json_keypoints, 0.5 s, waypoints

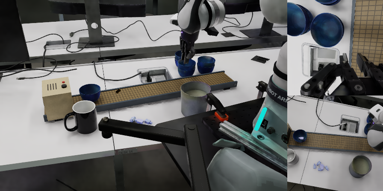R 612 -60 130, 20 -2 -98, -98 7 -20, 25. Camera -384 528 667, 79 -30 -54, -36 -93 0
{"arm": {"points": [588.4, -57.1, 248.1, 633.9, -61.5, 134.9, 590.0, -58.2, 126.1]}}

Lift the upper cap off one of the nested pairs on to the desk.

{"arm": {"points": [604.5, -109.0, 229.1, 652.4, -111.8, 116.9, 608.7, -109.2, 107.1]}}
